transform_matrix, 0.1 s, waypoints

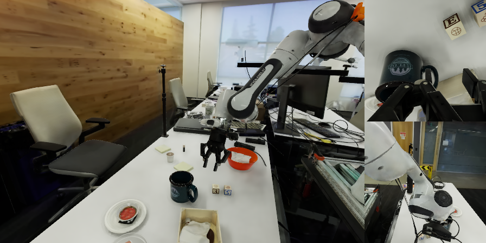R 519 -113 122, 15 43 -89, -92 40 4, 46. Camera 474 556 564, 24 -91 -33, -97 -25 1
matrix: -0.368 -0.918 0.150 0.519 -0.810 0.395 0.432 -0.113 -0.456 0.037 -0.889 0.122; gripper: 0.046

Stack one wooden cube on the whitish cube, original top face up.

matrix: -0.143 -0.985 0.091 0.519 -0.805 0.170 0.568 -0.128 -0.575 0.008 -0.818 0.118; gripper: 0.047
